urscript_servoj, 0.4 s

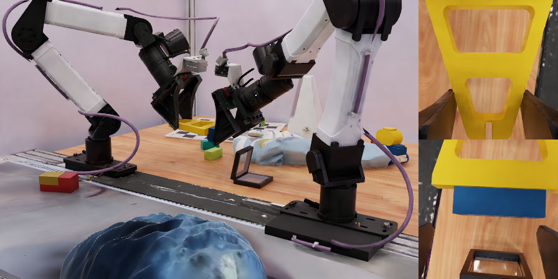R joints 56 77 40 -5 -34 -25, 125 16 109, -12 82 -56, 99 13 -2, 87. L joints -35 51 39 -49 30 42, 124 139 127, 6 -65 -76, -100 -9 0, 53. Camera -823 -605 365, 80 56 -23, 58 -82 0
servoj([0.9714, 1.3439, 0.6993, -0.0811, -0.5990, -0.4405]) # right
rq_move(0) # right
servoj([-0.6069, 0.8816, 0.6830, -0.8471, 0.5254, 0.7254]) # left
rq_move(98) # left

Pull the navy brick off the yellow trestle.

servoj([1.0042, 1.3956, 0.7429, -0.0145, -0.5411, -0.3815]) # right
rq_move(217) # left
